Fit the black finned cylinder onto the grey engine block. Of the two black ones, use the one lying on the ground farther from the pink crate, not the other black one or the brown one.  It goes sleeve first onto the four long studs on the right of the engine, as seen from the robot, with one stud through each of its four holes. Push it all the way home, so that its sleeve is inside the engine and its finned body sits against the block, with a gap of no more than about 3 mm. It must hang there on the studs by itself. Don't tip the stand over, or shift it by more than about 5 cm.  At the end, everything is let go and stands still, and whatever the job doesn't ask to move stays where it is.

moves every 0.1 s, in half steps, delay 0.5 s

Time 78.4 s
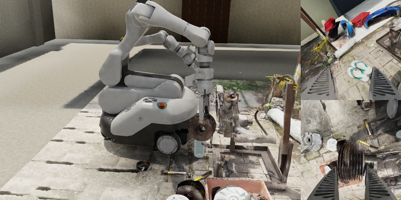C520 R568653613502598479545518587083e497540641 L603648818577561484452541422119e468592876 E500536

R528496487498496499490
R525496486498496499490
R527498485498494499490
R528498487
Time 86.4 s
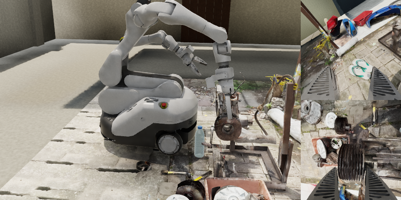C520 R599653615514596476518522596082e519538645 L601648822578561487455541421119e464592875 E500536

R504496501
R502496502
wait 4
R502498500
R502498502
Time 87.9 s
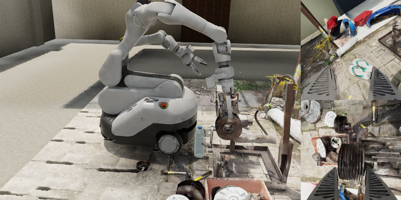C520 R600653616515596475518522596082e518538645 L601648822578561487455541421119e464592875 E500536

R502500510
R502500512
R500500512
R502500512
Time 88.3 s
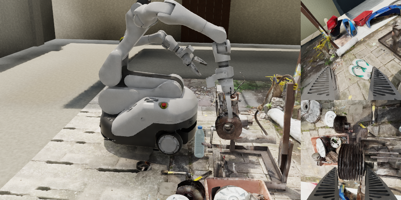C520 R600653617515596475518522596082e518538645 L601648822578561487455541421119e464592875 E500536

R502500512
R502500512
R502500512
R502500512
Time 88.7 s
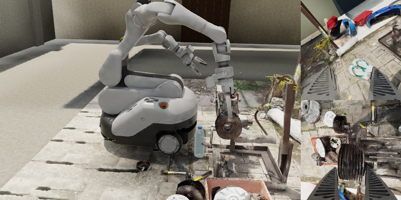C520 R600653618515596475518522596082e518538645 L601648822578561487455541421119e464592875 E500536

R502500512
R500500512
R502500512
R502500512
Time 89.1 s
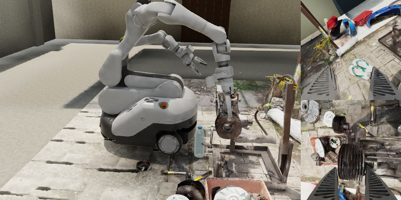C520 R600653619515596475518522596082e518538645 L601648822578561487455541421119e464592875 E500536

R502500512
R500500510
R501500506
R501500506
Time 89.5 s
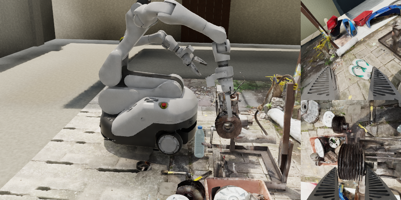C520 R601653620515596475518522596082e518538645 L601648822578561487455541421119e464592875 E500536

R501500504
R501500504
R501500504
hold
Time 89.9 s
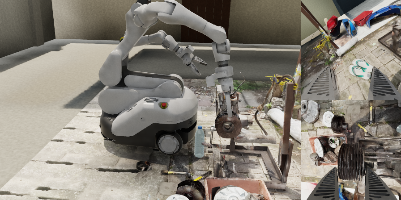C520 R601653621515596475518522596082e518537645 L601648822578561487455541421119e464592875 E500536

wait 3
R498500502
R499500506
R500500510
R500500512
R502500508
R502498508
R502498508
R502498510
R504498509
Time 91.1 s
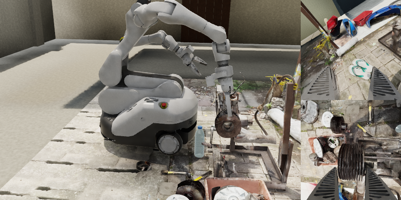C520 R601653623515596476518521596082e518537645 L601648822578561487455541421119e464592875 E500536

R504498509
R502500510
R500500510
R500500510
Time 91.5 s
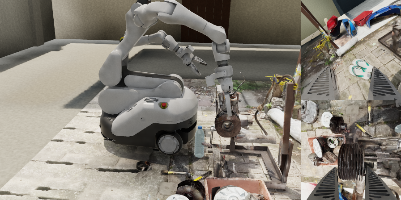C520 R601653624515596476518521596082e519537645 L601648822578561487455541421119e464592875 E500536

R502500510
R502500510
R502500510
R500500510
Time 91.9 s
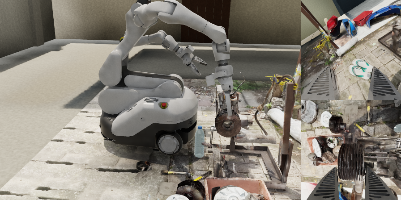C520 R601653626515596476518521596082e519537645 L601648822578561487455541421119e464592875 E500536

R500500510
R500500510
R502500510
R502500510
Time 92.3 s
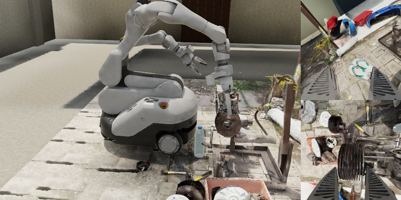C520 R602653628515596476518521596082e519537645 L601648822578561487455541421119e464592875 E500536

R500500510
R500502512
R500502512
R500500510
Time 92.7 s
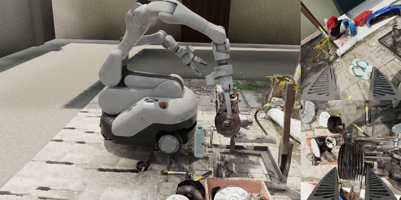C520 R602653629515596476518521596082e519537645 L601648822578561487455541421119e464592875 E500536

R500500508
R500502510
R500502512
R500502512
